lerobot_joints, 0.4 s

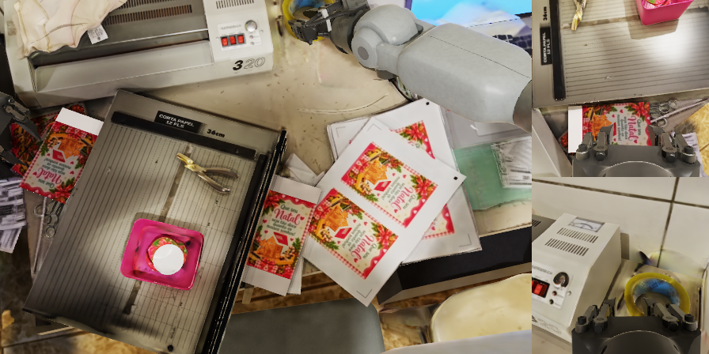R joints 19 60 -83 61 101 -16 6, 770 -111 83, 65 32 -69, 44 -90 0, 38. L joints -30 -37 74 -62 -12 -26 81, 529 394 147, -12 -19 -97, -85 53 0, 51. Camera 114 45 1022, 33 -5 -94, -14 -99 0
{"right_j1.pos": 19.4, "right_j2.pos": 59.6, "right_j3.pos": -82.7, "right_j4.pos": 61.2, "right_j5.pos": 101.5, "right_j6.pos": -15.6, "right_j7.pos": 6.3, "right_grip.pos": 42, "left_j1.pos": -29.7, "left_j2.pos": -36.9, "left_j3.pos": 73.6, "left_j4.pos": -61.8, "left_j5.pos": -12.1, "left_j6.pos": -26.2, "left_j7.pos": 80.9, "left_grip.pos": 57}

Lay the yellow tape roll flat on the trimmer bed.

{"right_j1.pos": 15.9, "right_j2.pos": 65.8, "right_j3.pos": -83.0, "right_j4.pos": 50.5, "right_j5.pos": 100.8, "right_j6.pos": -14.7, "right_j7.pos": 2.1, "right_grip.pos": 42, "left_j1.pos": -29.7, "left_j2.pos": -36.9, "left_j3.pos": 73.6, "left_j4.pos": -61.8, "left_j5.pos": -12.1, "left_j6.pos": -26.2, "left_j7.pos": 80.9, "left_grip.pos": 55}
